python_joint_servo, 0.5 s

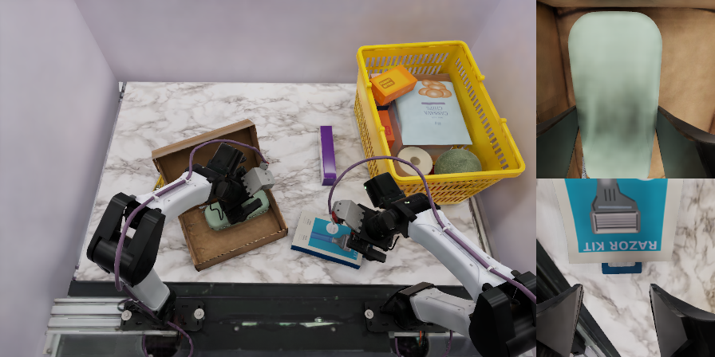R joints 22 68 42 -54 -11 -48, 170 -224 71, 8 25 -96, 95 -32 -1, 65. L joints -28 96 56 -27 17 35, 288 122 41, 18 -43 -88, -92 -40 1, 72. Camera -131 38 983, 48 0 -88, 0 -100 0
right.servo_j([0.379, 1.182, 0.730, -0.938, -0.199, -0.838])
right.gripper.move(0.065)
left.servo_j([-0.482, 1.668, 0.976, -0.478, 0.305, 0.611])
left.gripper.move(0.072)

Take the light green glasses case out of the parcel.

right.gripper.move(0.066)
left.servo_j([-0.527, 1.448, 1.172, -0.912, 0.258, 0.541])
left.gripper.move(0.055)
